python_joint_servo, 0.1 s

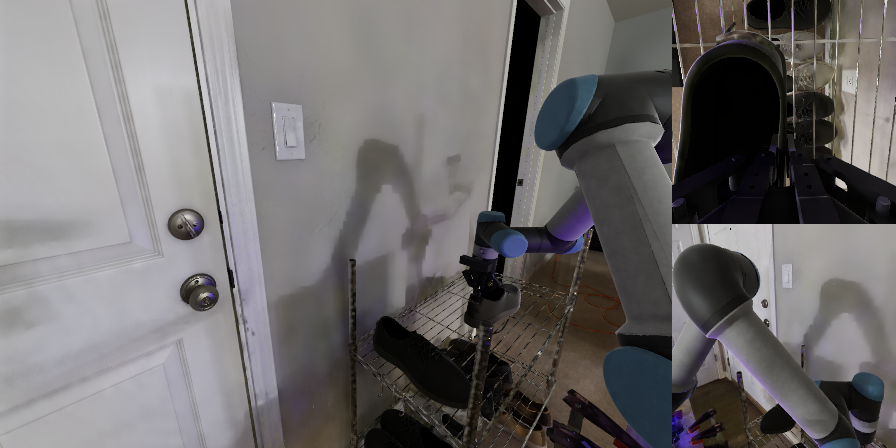R joints -224 -53 105 -144 -88 -135, 533 -318 -36, 3 0 -100, 100 2 3, 6. Camera 154 553 466, 79 -55 -26, -58 -81 -4
arm.servo_j([-3.907, -0.918, 1.827, -2.505, -1.544, -2.354])
arm.gripper.move(0.006)

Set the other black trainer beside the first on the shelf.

arm.servo_j([-3.880, -0.924, 1.839, -2.515, -1.549, -2.199])
arm.gripper.move(0.000)
